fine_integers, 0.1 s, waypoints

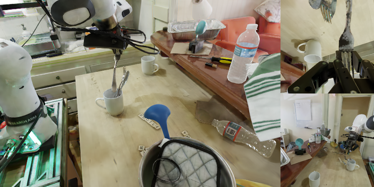R 383 101 241, 24 51 -83, -87 49 5, 25. Camera 254 -590 496, 25 78 -57, 94 -33 -5
38320,10132,24050,-12977,22724,4602,2528

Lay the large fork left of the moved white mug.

38385,10683,26609,-12649,23107,4865,0
